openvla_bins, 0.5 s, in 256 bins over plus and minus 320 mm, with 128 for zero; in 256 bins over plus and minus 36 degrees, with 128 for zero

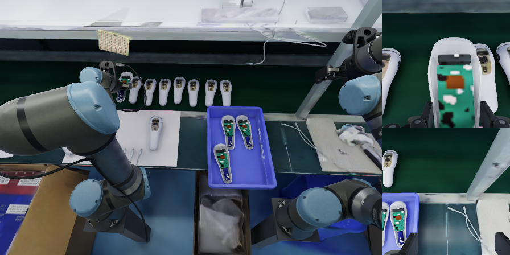R 480 -159 742, 2 12 99, 100 2 -3, 87. L -344 -202 1079, 8 -8 99, 100 4 -7, 57. Camera 953, -2 -55 -83

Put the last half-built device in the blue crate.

128 128 128 128 128 128 254 184 133 129 102 130 120 49
